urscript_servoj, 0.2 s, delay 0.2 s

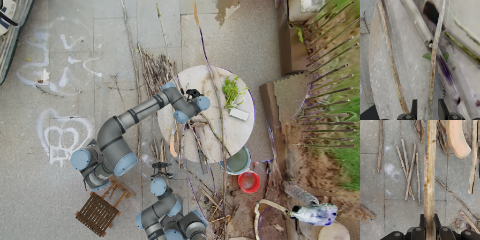R joints -17 -74 -134 -63 90 28, 225 -76 135, 0 0 -100, 70 -72 0, 12. L joints -106 -131 -71 -86 103 -47, 616 105 77, -22 30 -93, 44 -82 -37, 29. Camera 487 10 1507, 4 4 -100, 64 -77 0
servoj([-0.3039, -1.2834, -2.3350, -1.0944, 1.5714, 0.4936]) # right
rq_move(219) # right
servoj([-1.8427, -2.2792, -1.2314, -1.5088, 1.8025, -0.8116]) # left
rq_move(172) # left

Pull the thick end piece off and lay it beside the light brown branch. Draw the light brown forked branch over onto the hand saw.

servoj([-0.3260, -1.3294, -2.3036, -1.0798, 1.5714, 0.4717]) # right
rq_move(255) # right
servoj([-1.7018, -2.0963, -1.2376, -1.5751, 1.7705, -0.6756]) # left
rq_move(57) # left
